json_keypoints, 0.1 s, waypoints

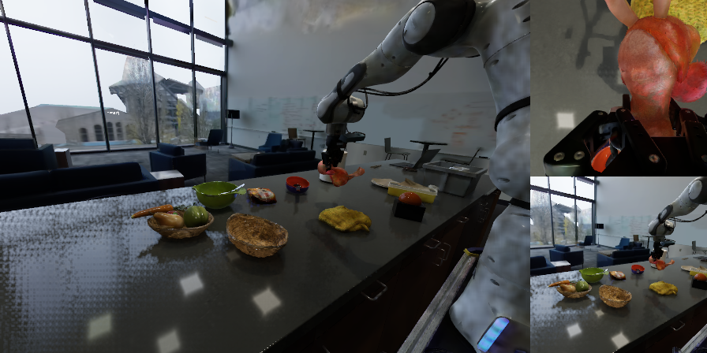R 593 -295 191, -2 -4 -100, 3 100 -4, 42. Camera 47 541 413, 75 -60 -28, -61 -79 6
{"arm": {"points": [595.4, -290.2, 310.4, 592.5, -325.9, 191.8, 594.4, -264.3, 189.3]}}

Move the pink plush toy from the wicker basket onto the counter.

{"arm": {"points": [609.6, -293.8, 310.6, 609.1, -305.3, 190.6, 609.2, -282.8, 190.6]}}
